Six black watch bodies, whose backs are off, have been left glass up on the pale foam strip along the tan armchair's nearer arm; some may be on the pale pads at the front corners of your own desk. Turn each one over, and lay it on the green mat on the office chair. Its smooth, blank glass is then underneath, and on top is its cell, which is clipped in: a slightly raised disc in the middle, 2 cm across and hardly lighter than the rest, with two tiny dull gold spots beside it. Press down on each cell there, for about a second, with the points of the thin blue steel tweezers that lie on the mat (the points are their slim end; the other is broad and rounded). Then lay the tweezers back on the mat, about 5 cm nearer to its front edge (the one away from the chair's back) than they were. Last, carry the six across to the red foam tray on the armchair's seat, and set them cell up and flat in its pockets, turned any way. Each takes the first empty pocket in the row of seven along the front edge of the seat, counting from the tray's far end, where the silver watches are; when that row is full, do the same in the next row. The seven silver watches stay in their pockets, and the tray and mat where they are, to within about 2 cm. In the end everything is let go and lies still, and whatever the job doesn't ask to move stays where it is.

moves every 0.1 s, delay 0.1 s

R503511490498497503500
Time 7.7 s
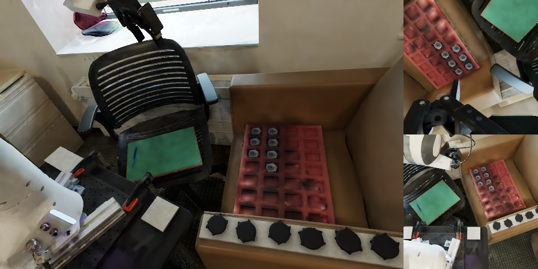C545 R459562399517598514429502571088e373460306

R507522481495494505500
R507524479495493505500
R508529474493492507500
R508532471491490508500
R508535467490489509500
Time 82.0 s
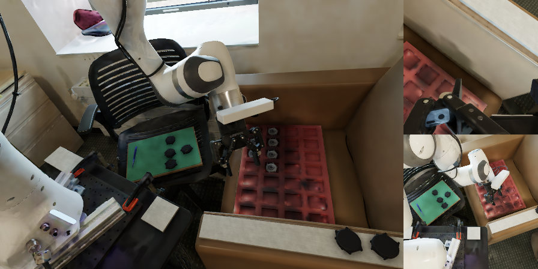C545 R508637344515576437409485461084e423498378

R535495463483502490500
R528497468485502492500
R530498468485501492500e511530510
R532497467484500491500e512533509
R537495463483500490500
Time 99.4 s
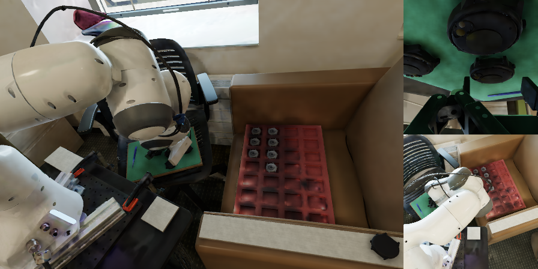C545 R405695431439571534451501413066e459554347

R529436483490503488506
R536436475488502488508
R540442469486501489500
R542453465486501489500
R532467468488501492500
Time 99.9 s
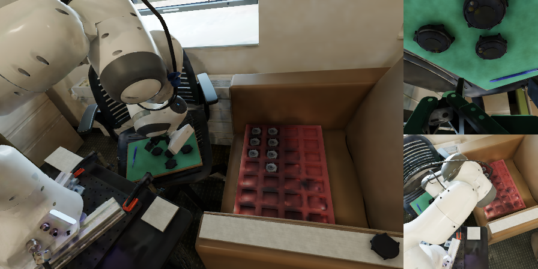C545 R417679427448580529449498414077e459533350

R532473467488500493500
R533476467487501494500
R538476466486501494500
R532477472488501494500
R533476473488501494500
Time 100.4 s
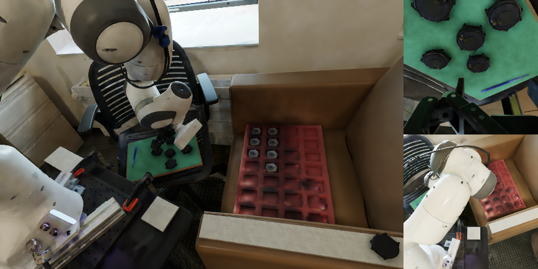C545 R427673418453586520449492414077e455518351

R533475472488501493500
R537475468487502493500
R531477473489502494500
R532476472489502494505
R533476471489502493505
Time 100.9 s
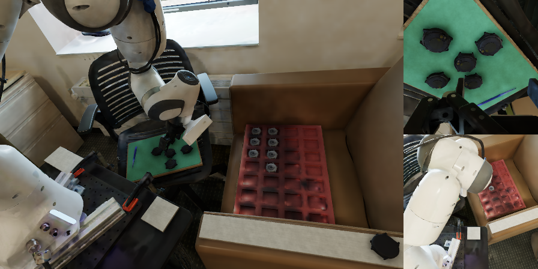C545 R440668409459591510448485416078e450507353

R536475468488503493500
R530478473489502493500
R531477472489502493500
R532477471489502492500
R536477468488503492500
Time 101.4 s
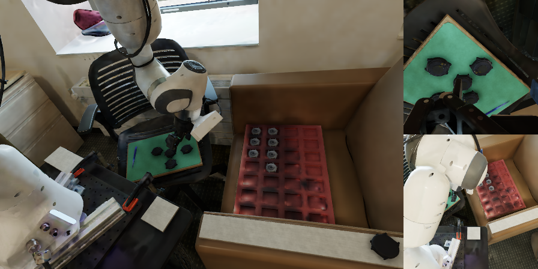C545 R452663400465594500445480419083e445499354

R529480473489503493500
R531479473489503493500
R533479473489503492500
R537479470488503491500
R532481475490503492500
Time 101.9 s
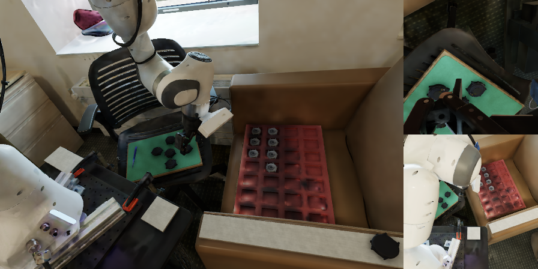C545 R464658390473596490441475423083e441494355

R533481475490503492500
R534481474490504491500
R538481471489504490500
R532483476491504492500
R532482476490504492500
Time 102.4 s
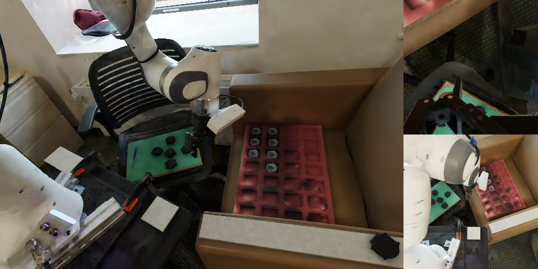C545 R476653381482596481436473428083e438492357

R534482474490504491500
R539481471489504490500
R532484476491504491500
R532484475491504490500
R534483474490504490500
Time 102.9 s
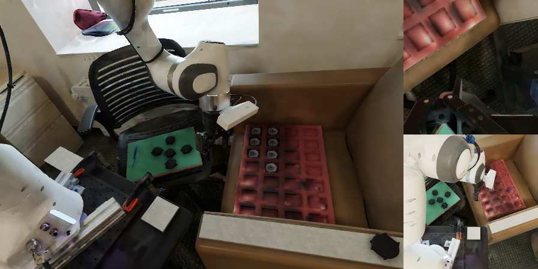C545 R487650373489596473432473432083e436491358

R537482470489504489500
R531484476491504490500
R533485475491504490505
R534486473490503489505e500501502
R538486470489503488500
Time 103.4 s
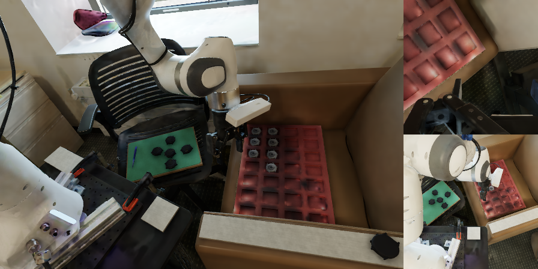C545 R499644363499593463426474438088e434490360

R532490475491503489500
R534491475491503489500
R536492473490503488500
R540492471489503487500
R534494476490503488500
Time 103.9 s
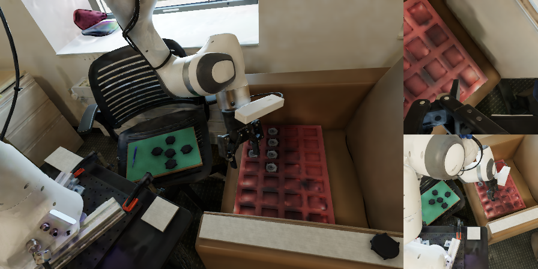C545 R511640353509588453422477442088e434492361

R535494475490502488500
R537494474490502487500
R542493470489501485500
R536495476491501487500
R537496476491500487500
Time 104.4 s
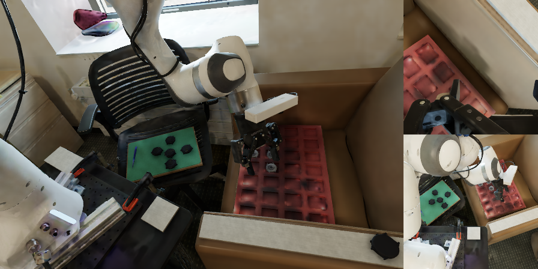C545 R522636343519580443418481446088e434496365

R539496475491500486500
R543495472490499484500
R536497478492499487500
R537498477492498487500
R539498476491498486500
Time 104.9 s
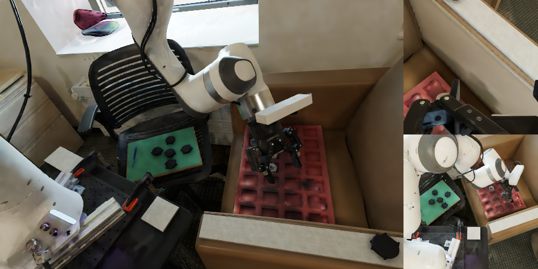C545 R533633334528571435416486448088e435502370

R543496472490497484500
R535499479492497487500
R536500479492497487500
R537499477491497487500e510535508
R542497473489496486500e511539507
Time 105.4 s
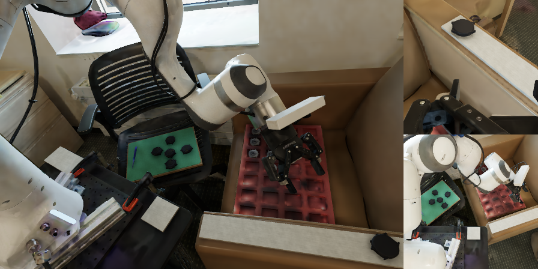C545 R545630324538557428415492448088e437512374

R534499479492496489500
R535501477491496489500
R537502476491496488500
R539502474490496487500
R534504478491496489500
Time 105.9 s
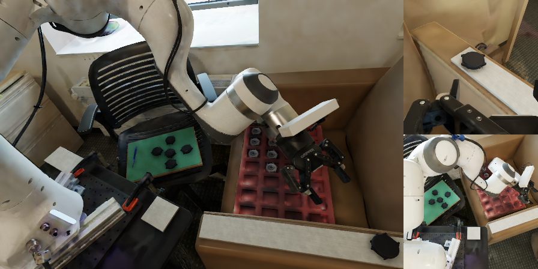C545 R555628316546544423415496447088e439521376

R529511481493497491500
R524516484494497493500
R521518485495498494500
R518517485496498495500
R516515486496499495500
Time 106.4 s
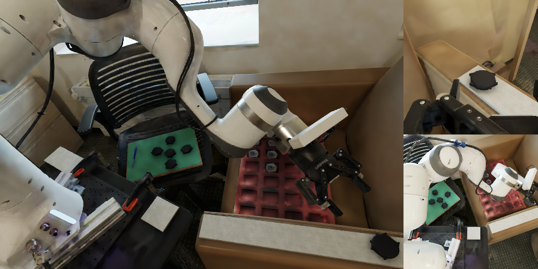C545 R562630310551533421416498445088e441533377

R514513487497499496500
R512511488497499496500
R511511489498499496500
R510511489498499496500
R509511489498499497500
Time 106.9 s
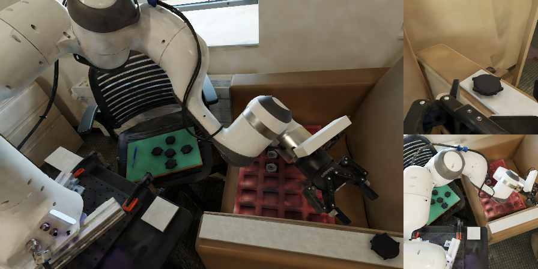C545 R566632307553528420417499445088e443540375

R507509491e510506488
R506508493e510503489
R504507494
R503508495
R502508496
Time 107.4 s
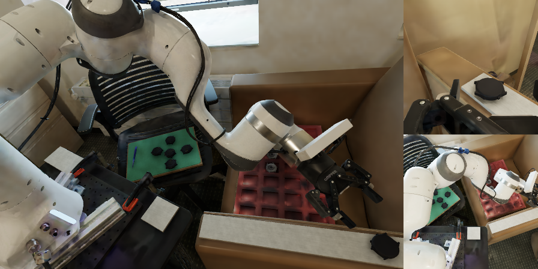C545 R568633306554526420417498444088e444542374

R501508496
R500507496
R500505497
R500502498
hold
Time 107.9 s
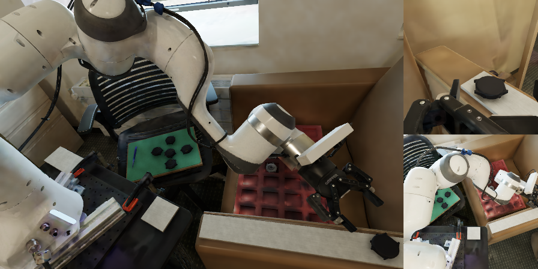C545 R568635304554526420417500444088e445542372

R499499501
R498499502
R498499501
R498498501
R498498500
R498498500
R498499500
R498499500
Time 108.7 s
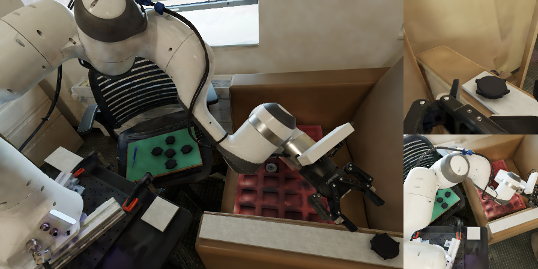C545 R568635305554526420417500444088e446542372

R497500499
R497500499
R501506492501501501494
R506513486502501502494
R511520478503500502487
R517526473503500502492
R522529475502499502488
R524530478502497502495e522524466
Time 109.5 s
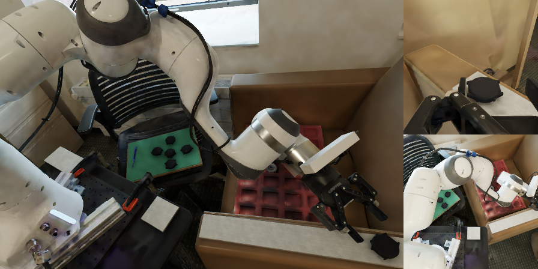C545 R568638297551528418415500447072e449543368

R521526487501496501500e517520472
R517521495501496501500
R513514500
R510511503
R508510503500498499495
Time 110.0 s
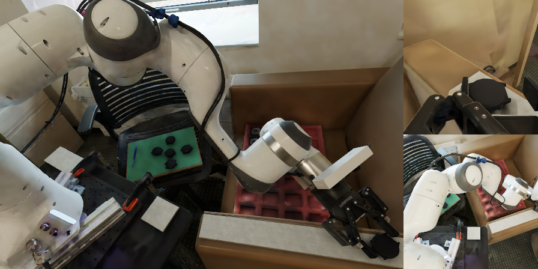C545 R572642294551530420416499446068e453545362

R506510501499498499495
R505510499499499499460
R504508497499499499460e505504490
R503505497499500499460e506500490
R502502498500500499460
